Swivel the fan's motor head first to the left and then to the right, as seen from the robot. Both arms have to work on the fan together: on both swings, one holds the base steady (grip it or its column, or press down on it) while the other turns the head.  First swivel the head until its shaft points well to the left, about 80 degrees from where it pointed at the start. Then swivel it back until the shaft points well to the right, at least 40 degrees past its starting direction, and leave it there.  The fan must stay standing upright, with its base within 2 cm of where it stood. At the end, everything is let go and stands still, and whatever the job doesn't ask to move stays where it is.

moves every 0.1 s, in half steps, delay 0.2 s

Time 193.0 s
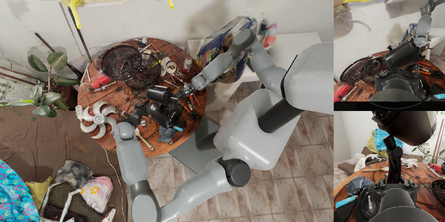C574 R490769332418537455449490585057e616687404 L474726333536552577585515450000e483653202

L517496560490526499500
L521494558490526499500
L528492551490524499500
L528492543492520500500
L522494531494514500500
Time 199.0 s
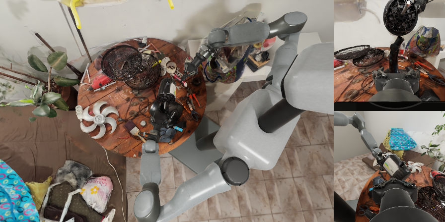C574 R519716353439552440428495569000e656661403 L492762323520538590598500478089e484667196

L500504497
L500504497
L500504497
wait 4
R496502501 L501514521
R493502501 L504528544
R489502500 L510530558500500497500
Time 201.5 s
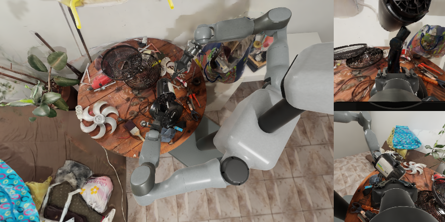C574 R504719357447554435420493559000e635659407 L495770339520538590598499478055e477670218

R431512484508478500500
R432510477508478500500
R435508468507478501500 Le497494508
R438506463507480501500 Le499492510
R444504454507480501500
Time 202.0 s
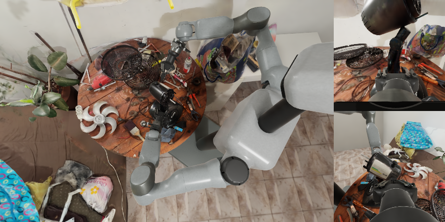C574 R489722356459559431411489543000e610657406 L495770339520538590598499478055e477670218

R447502446507478501500
R454500439507476501500
R458498435507476501500
R469496432506478500500
R476496436504482501500
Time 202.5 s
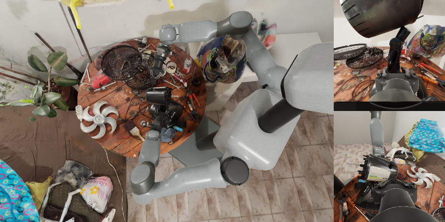C574 R477722346471564429404486526000e589657399 L495770339520538590598499478055e477669219

R485496450503486503500
R493496459503488503500
R496496465503488500500
R497496466503490500500e476482481
R497496469501492501500e482482484
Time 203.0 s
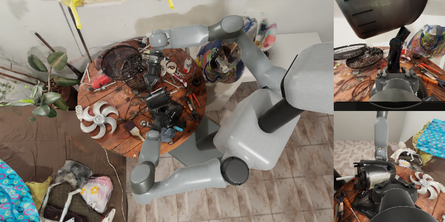C574 R472722335480566428402485513000e578656393 L495770339520538590598499478055e477669219

R500498480501494501500
R500500483501494501500
R502500482501494501500
R502498482503494500500
R502498482501494499500
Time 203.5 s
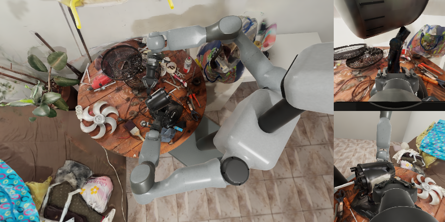C574 R472721331483567428402483508000e575653391 L495770339520538590598499478055e477669219

R503500480
R503500486
R503502492
R501502493
R501502493
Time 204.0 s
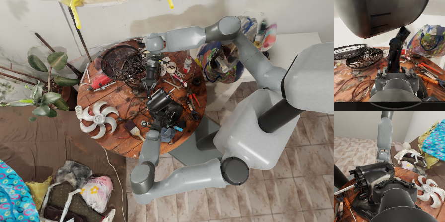C574 R472720328485568428402484506000e574653390 L495770339520538590598499478055e477669219

R501502493
R501502493
R501502496
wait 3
R494500511500502500500 L500500500500500500536
R487498524501506501500 L500500500500500500536
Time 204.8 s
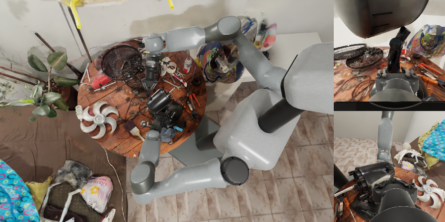C574 R472720328485568428401484505000e573653390 L495770339520538590598499478055e477669219

R483488537501510501500 L497490489501500499527
R481478547501514501500 L496482476501500499508
R486464551500516503540 L492472458
R491458548500516503540 L492464446
R495452541501516501540 L490460442
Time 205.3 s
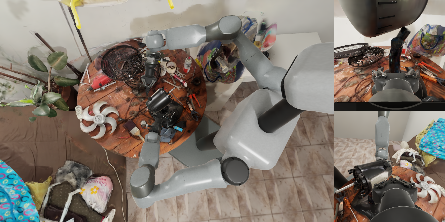C574 R470718333481568429402484511004e575652390 L494769335520539590598499479089e478667215

R496448535500514503540 L493458445
R496444527500514503540 L493452453e533484422
R498444524500516503537e531460509 L493450459e536488422
R498446516500512503522e528460506 L496450473
R500456517501510501510 L499454484
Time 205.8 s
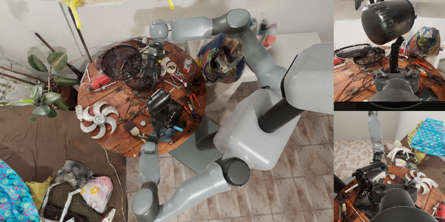C574 R470708340473568432404484522073e581647394 L491760320520539590598498479089e483662198

R497474511501508501500 L503472494
R499488510 L503488500
R497494508 L504496501
R496496510 L504496501
R496496510 L503496503
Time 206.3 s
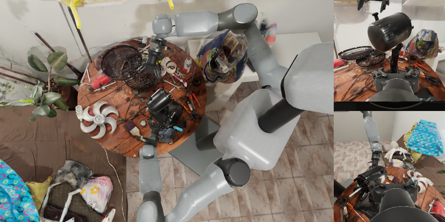C574 R471701341470568433405484527089e585642394 L490754316520538590598498479089e488660189

R494496508
R496496507
R499498504
hold
hold
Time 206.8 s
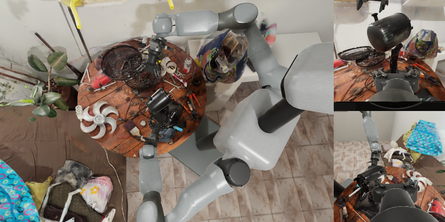C574 R470701342469568434405484528089e585641395 L490754316520538590598498479089e488660189

hold
hold
hold
hold
hold
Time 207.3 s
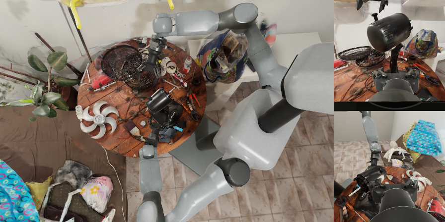C574 R470701342468568434405484528089e585641395 L490754316520538590598498479089e488660189

hold
hold
hold
hold
hold
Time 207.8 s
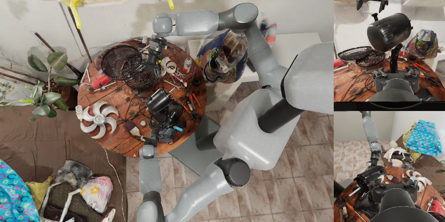C574 R470701342468568434405484528089e585641395 L490754316520538590598498479089e488660189

hold
hold
hold
hold
hold
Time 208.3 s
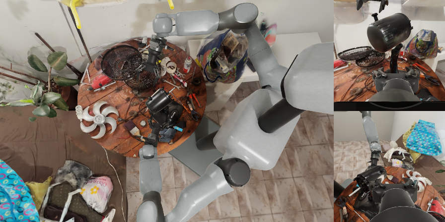C574 R470701342468568434405484528089e585641395 L490753316520538590598498479089e488660189

done
